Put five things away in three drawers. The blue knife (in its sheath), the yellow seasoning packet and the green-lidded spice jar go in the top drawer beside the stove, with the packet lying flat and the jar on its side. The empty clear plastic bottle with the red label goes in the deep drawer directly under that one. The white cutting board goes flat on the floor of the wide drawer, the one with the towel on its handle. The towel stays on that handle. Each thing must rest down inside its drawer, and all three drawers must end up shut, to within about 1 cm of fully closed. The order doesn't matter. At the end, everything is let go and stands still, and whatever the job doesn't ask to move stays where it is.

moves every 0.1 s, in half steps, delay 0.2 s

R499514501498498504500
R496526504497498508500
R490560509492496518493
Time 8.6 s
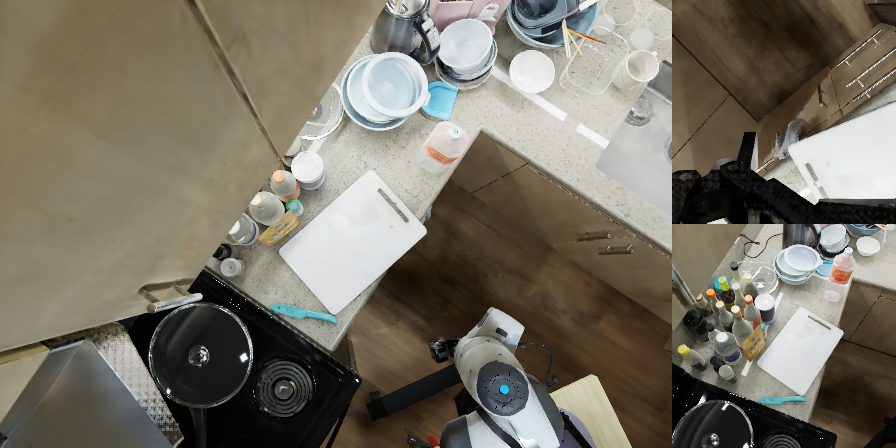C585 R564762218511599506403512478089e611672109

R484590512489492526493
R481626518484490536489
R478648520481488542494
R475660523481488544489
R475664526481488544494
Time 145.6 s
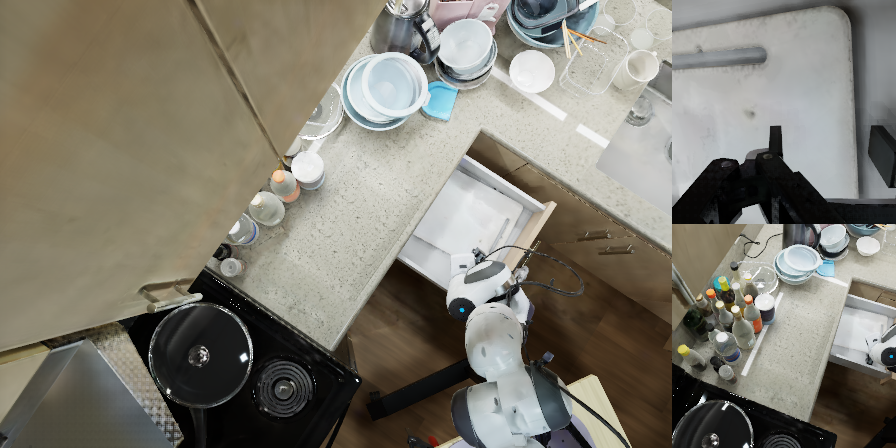C585 R602888259529588537446548430059e578737187

R503492524501494499500
R505490526
R506490524
R508490523
R509492516
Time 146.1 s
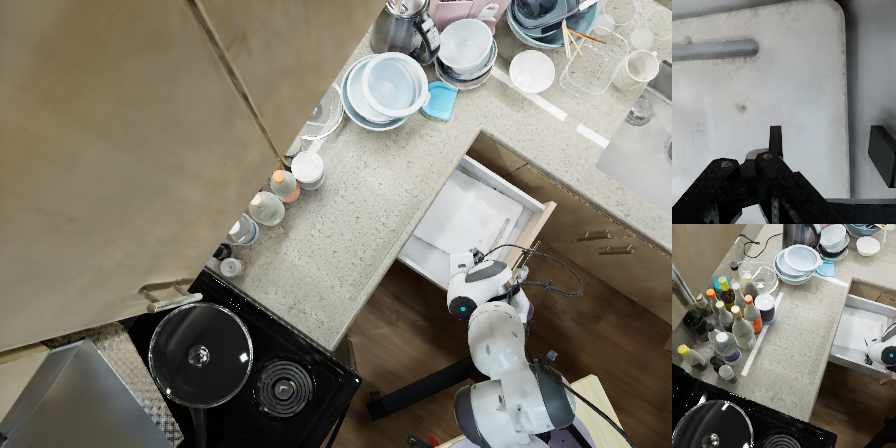C585 R600888259527589536447545428059e580737188

R507496510
R503500503
hold
hold
hold
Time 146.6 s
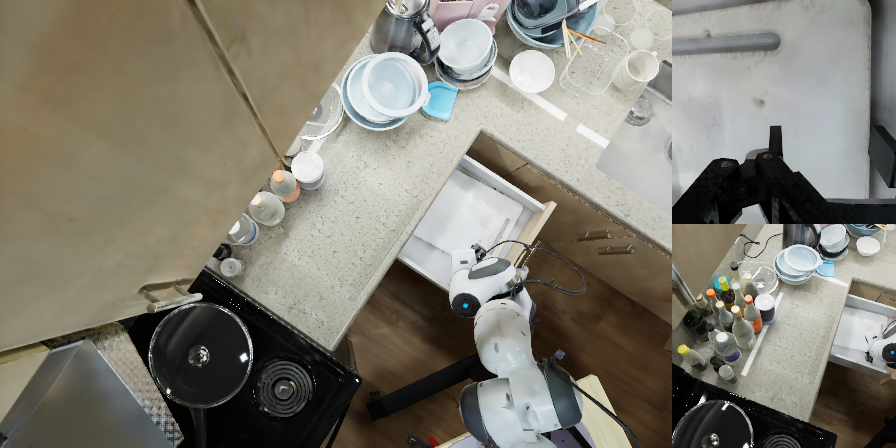C585 R601887262527589538448546428059e582737189

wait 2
R500486494
R500472492
R499440479501500499486
R499410463502500496486
R499384433505502490474
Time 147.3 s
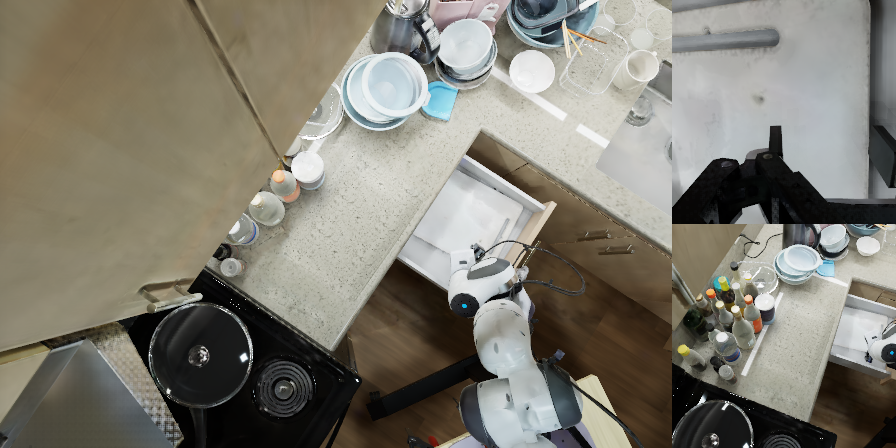C585 R601886262527589538449546428057e582735188

R500368408508504485484
R501372374512504478469
R502380349515504472479e462350388
R521400340520504474478e476368394
R541414343522504477488
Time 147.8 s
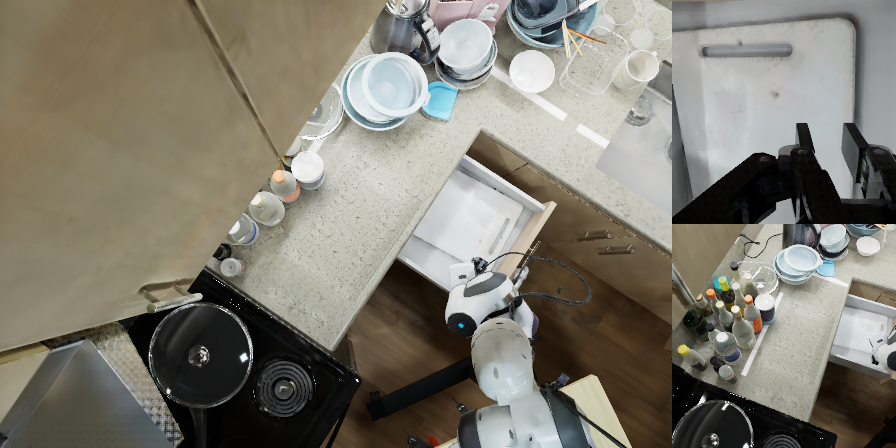C585 R600870252534584542454554429020e577719180

R577434362526504487487
R603452384528504496495
R623474409529502505500
R629490425531500510500
R599522445524494511500
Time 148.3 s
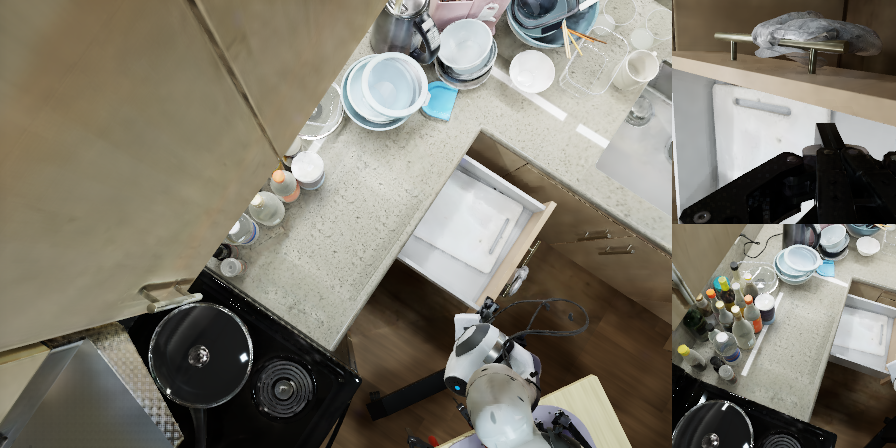C585 R610859227545572554464569438000e573704167

R567548460516488512500e523542552
R515580481505482509500e502570558
R479606498497478506500
R458606511494480503500
R448600523494482503500
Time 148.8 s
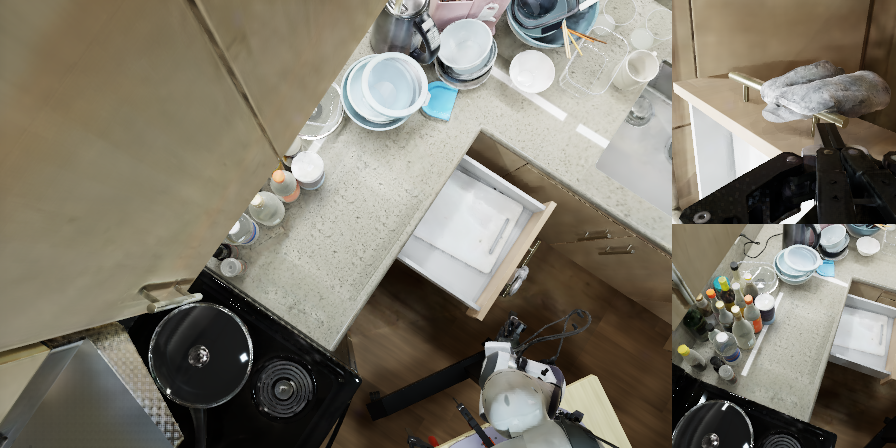C585 R625863218538566565467575443000e577707172

R452576531496488504500
R458552534497494503500
R457532539500494500500
R456520541501492499500
R438518551510484496500e475528499
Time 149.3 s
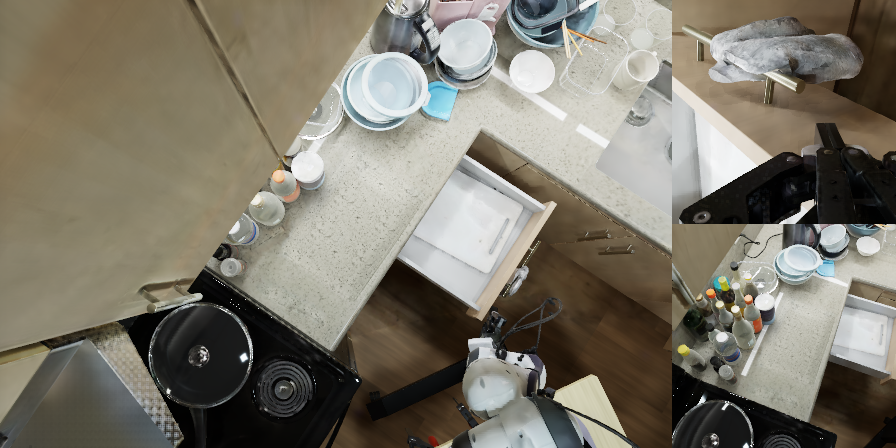C585 R615875222530567568472574439000e573717177

R418518564514476495500
R395520580524466494500
R379522590529460493500
R369528596531460493500
R363534596531460496500
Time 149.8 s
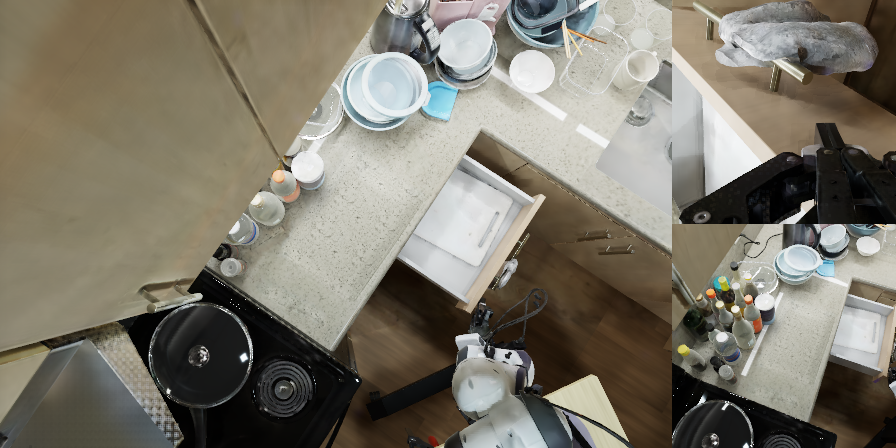C585 R605876229524561576482579442000e569721176

R363546596527466497500
R363554593523472498500
R370562592520476498500
R376564590517480498500
R387562584517482498500
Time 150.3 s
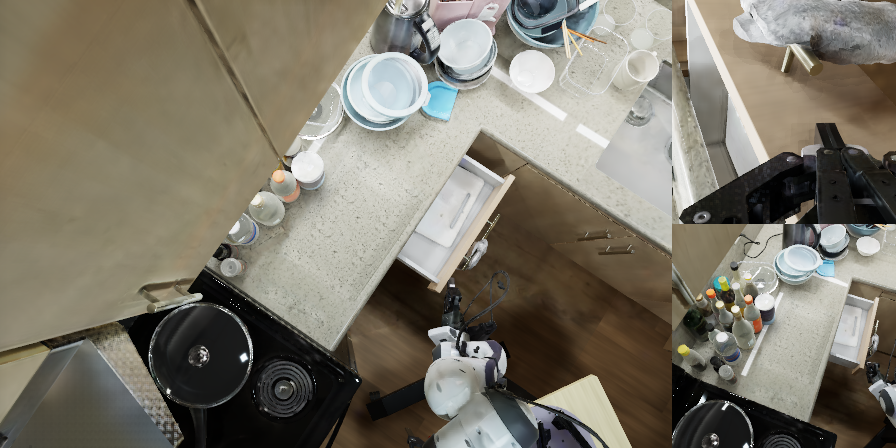C585 R582878245507545589496589455000e561732175

R398560578516482499500
R412556567514482498500
R421552559513482499500
R428548552513480499500
R431546549511480500500
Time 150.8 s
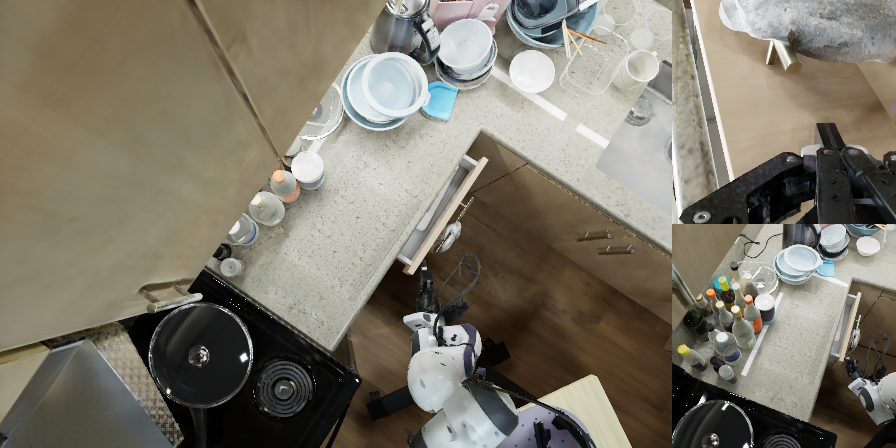C585 R564884258498536593501593464000e558744175

R434544544510480502500
R436540543508480500500
R443536539506482500500e486564485
R446530536504486499500e485556484
R452526531501488499500
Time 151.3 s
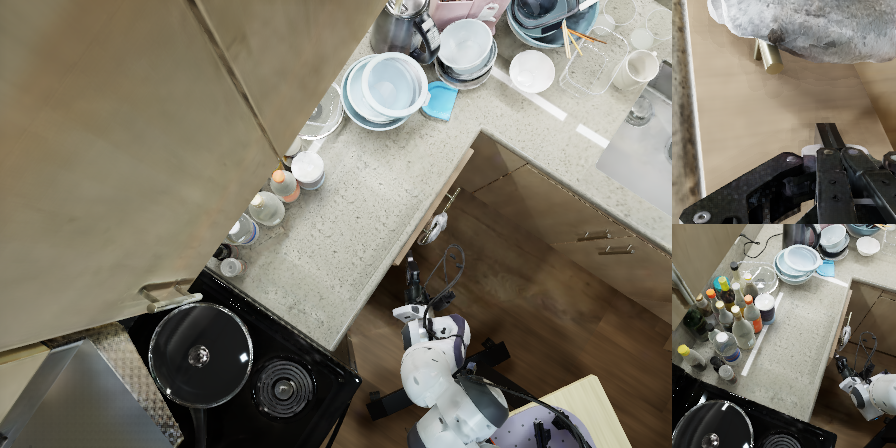C585 R554888265490529595502596471000e557753175

R455526528499492499500
R458526525496494498500
R461526525496494498500
R464524523496496498500
R467524520496496498500
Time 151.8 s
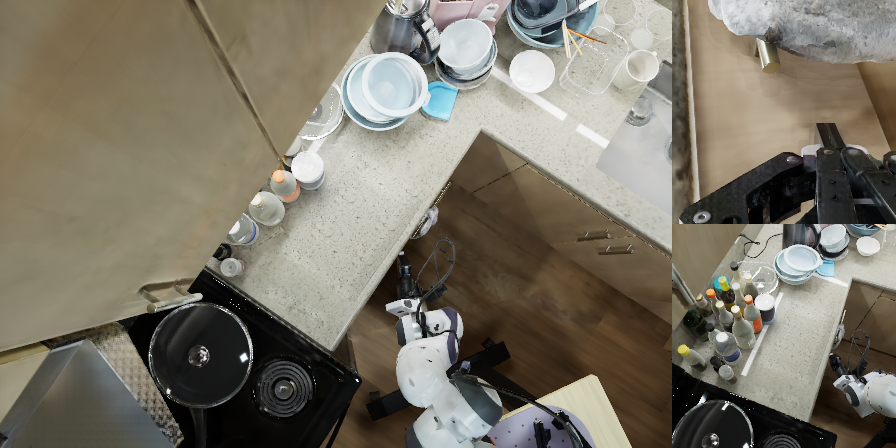C585 R548889270486526596503597474000e556758174

R474524516494498497500e491530487
R480524513494498497500e491528487
R484524509494498497500
R488524505
R493524504
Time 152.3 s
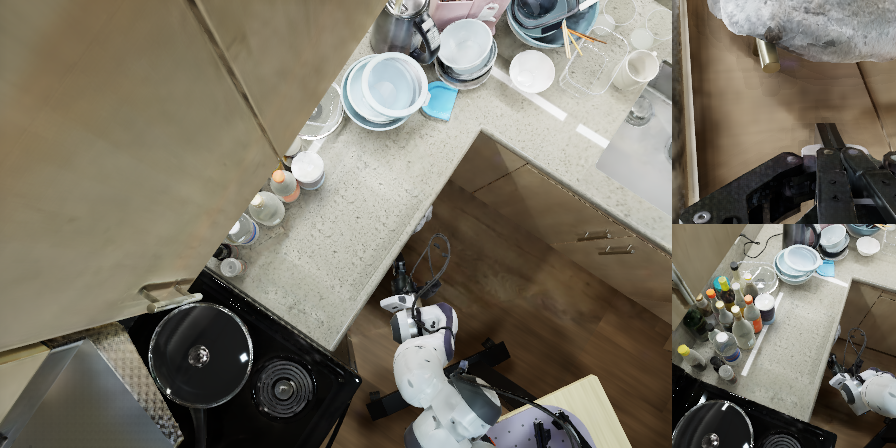C585 R543889273485526595503597474000e556759174

R494524503
R494524503
R494522503
R494520503
R493514501
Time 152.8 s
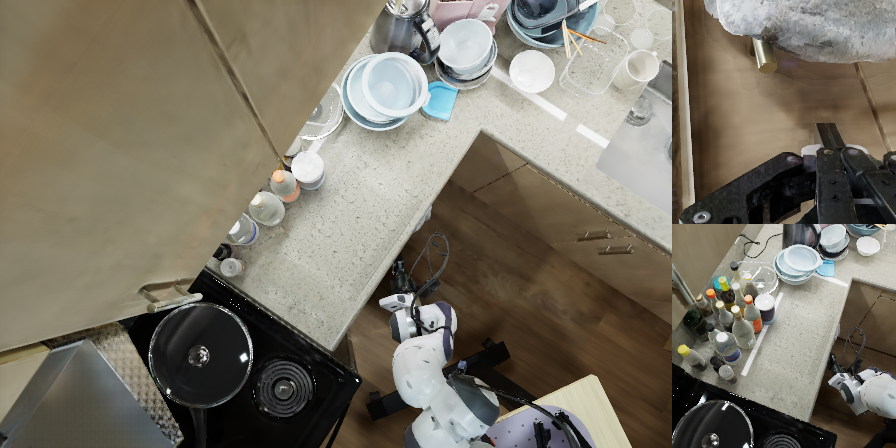C585 R543890273485527595504596474000e555760173

R493508501
R494502503
R494498503
R494496503
R494496503
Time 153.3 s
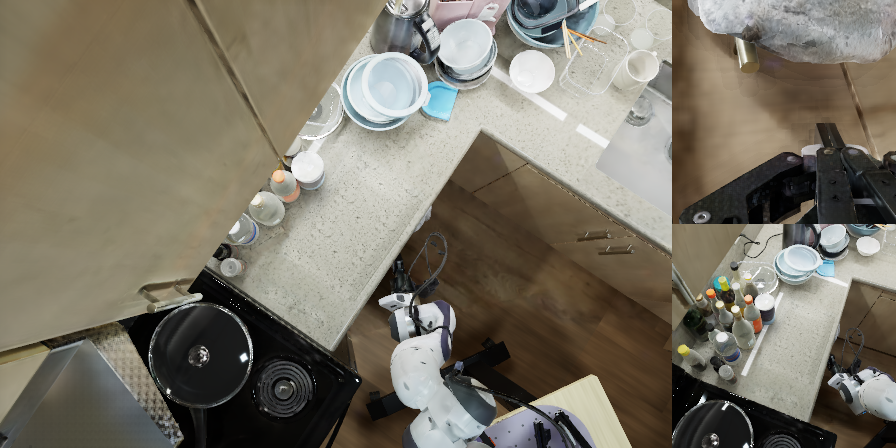C585 R543893273485528595506596472000e555762172

R499494493500500503514
R503492486499500501506
R514486462496502501517
R526478443494504503509
R546470414490508501531
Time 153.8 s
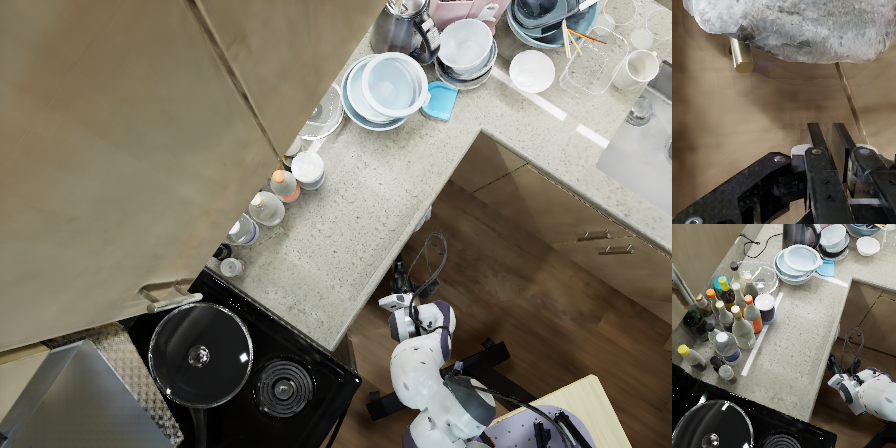C585 R543893272485529595506596472010e554762172

R567460392487512501521
R574452388489512500534
R575448390490512501526
R565450408493510501522
R554452423494510503512
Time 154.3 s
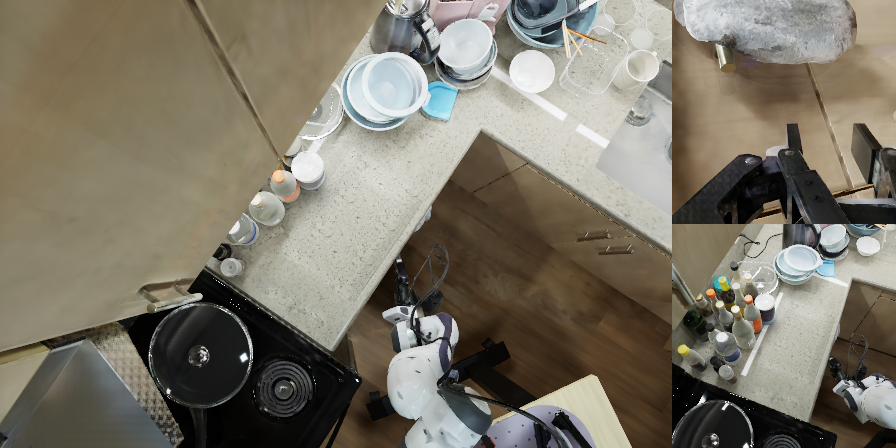C585 R547893261487535593506594465043e551757169

R540458447497508503500
R530464462500508503500
R525468471501506504500
R524472476503506503500
R522474477
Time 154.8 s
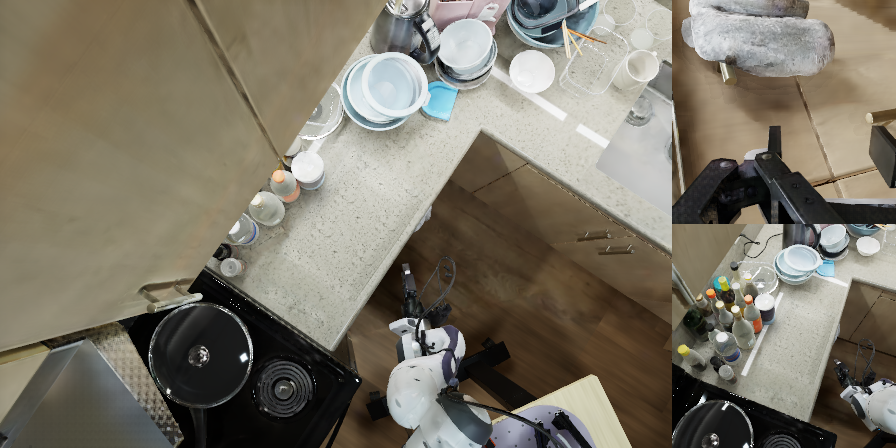C585 R552891252490539592506592462060e549750167

R522474477
R522480477
R523488481
R522496485
R519502491
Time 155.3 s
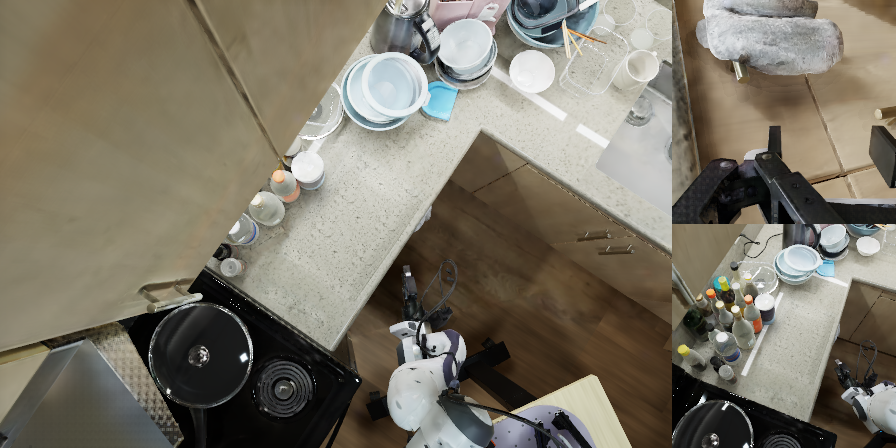C585 R552887251490536593504593464060e549748166

R511504498
R504506502
R497506503
R494504503
R494504503
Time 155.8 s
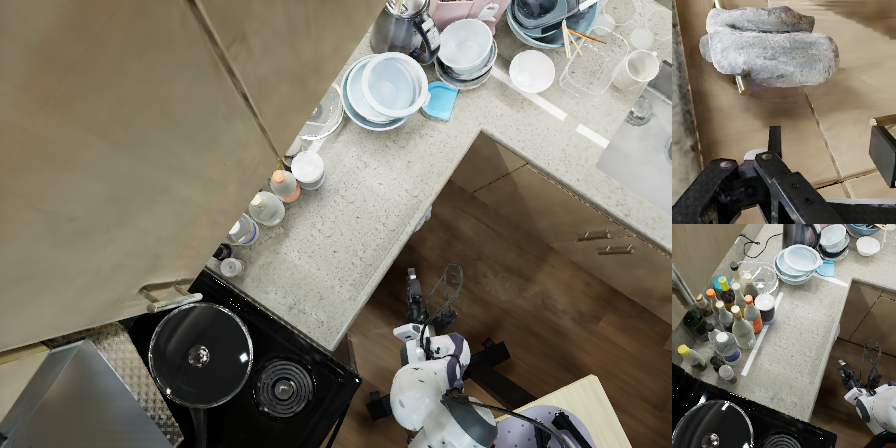C585 R555887249492537592503593463060e550745167

R496504504
R496504504
R496504504
R497504503
R497504503
R499504501
R500506500
R500506500
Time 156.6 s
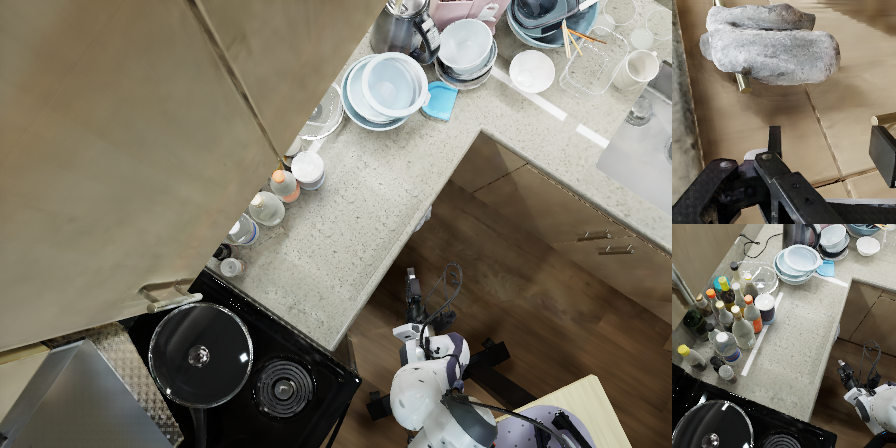C585 R555887249492537593503593463060e550746167

R500506500
R500506500
hold
hold
hold
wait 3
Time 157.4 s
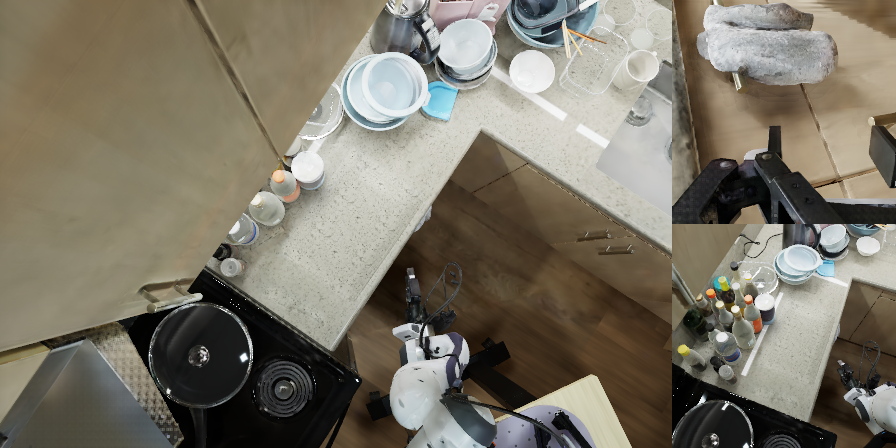C585 R555887249492537592504593463060e550746167

hold
hold
hold
hold
hold
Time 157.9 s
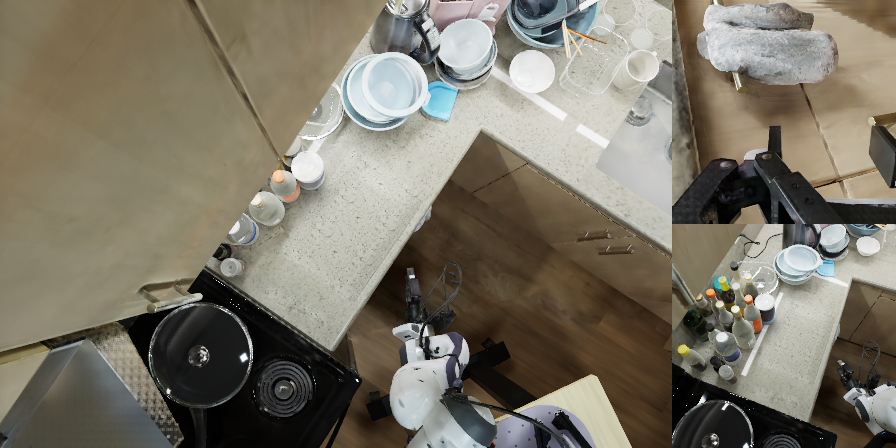C585 R555887249492537592503593463060e550746167

hold
hold
hold
hold
hold
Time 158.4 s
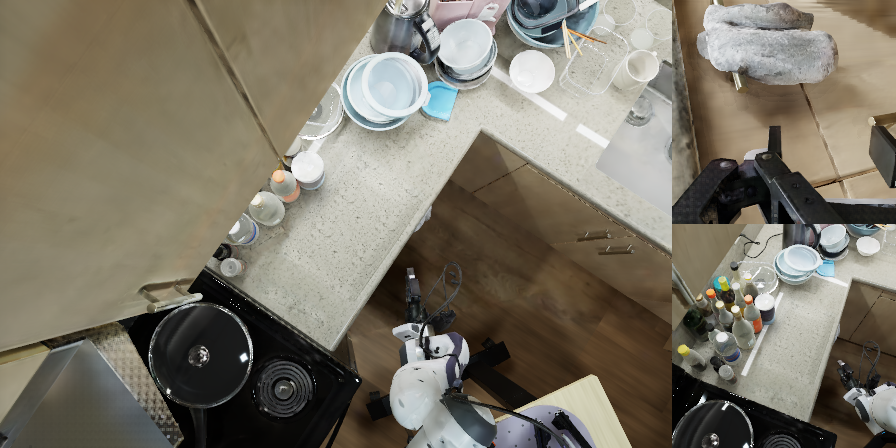C585 R555887249492537592503593463060e550746167

done
